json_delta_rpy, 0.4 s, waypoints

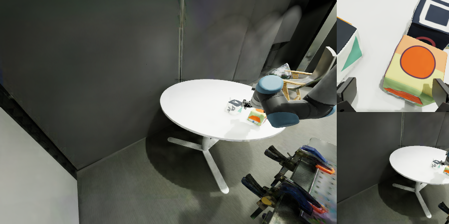R 447 -249 101, 17 -64 -75, -93 -35 9, 84. Camera 289 487 489, 68 -47 -56, -59 -80 -4

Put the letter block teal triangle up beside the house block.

{"arm": {"position": {"x": 36.5, "y": -15.4, "z": 15.4}, "rotation": {"roll": 8.6, "pitch": -0.9, "yaw": 44.2}}}
